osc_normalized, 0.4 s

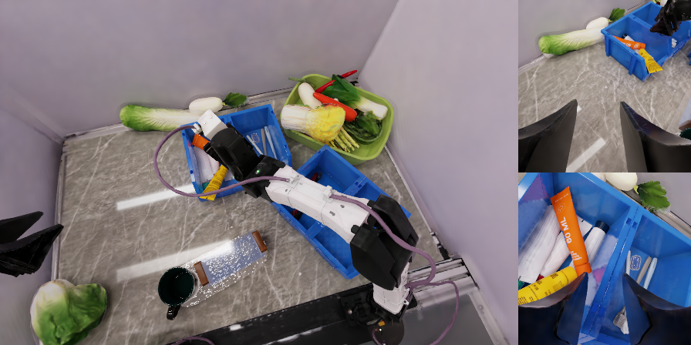R 507 -9 152, 85 20 -48, 40 -85 35, 43. L 334 366 308, 76 -63 -17, -64 -77 0, 50. Camera 140 -4 758, 39 -10 -91, -25 -97 0

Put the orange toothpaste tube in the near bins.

[0.096, 0.131, -0.067, -0.030, -0.023, 0.115, -0.01, 0.000, 0.000, 0.000, 0.000, 0.000, 0.000, -0.16]
